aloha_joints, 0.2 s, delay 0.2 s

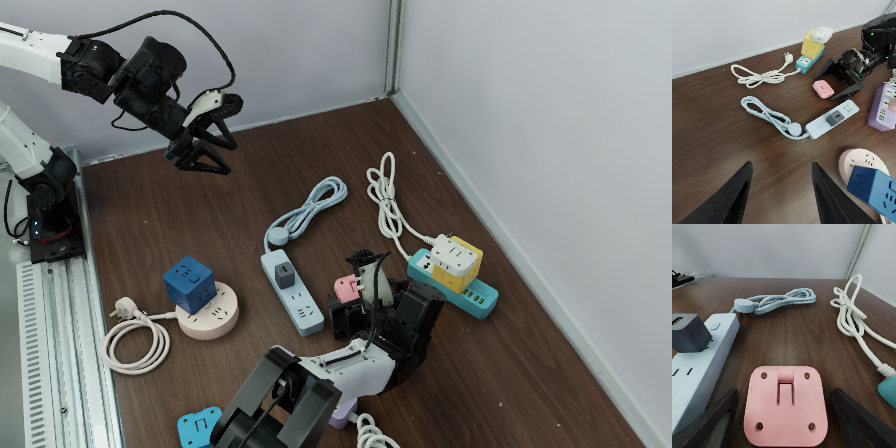R joints 31 153 112 5 -55 -31, 458 36 20, -3 94 -34, 100 3 1, 92. L joints -25 64 49 -27 0 0, 307 260 187, 68 -31 -67, -42 -91 0, 61. Camera 185 -572 896, 24 64 -73, 94 -35 0
[-0.432, 1.108, 0.847, -0.464, -0.005, 0.005, 0.64, 0.542, 2.671, 1.960, 0.084, -0.966, -0.547, 0.98]

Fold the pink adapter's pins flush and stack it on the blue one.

[-0.432, 1.108, 0.847, -0.464, -0.005, 0.005, 0.64, 0.539, 2.676, 1.970, 0.074, -0.980, -0.549, 0.70]
